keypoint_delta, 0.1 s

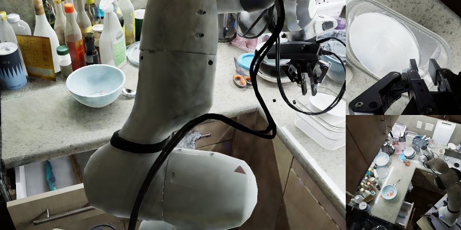R 389 661 927, 28 94 -17, -77 33 54, 23. Camera 784, 0 63 78, 100 0 0

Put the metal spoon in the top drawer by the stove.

R464460506501504516503500505
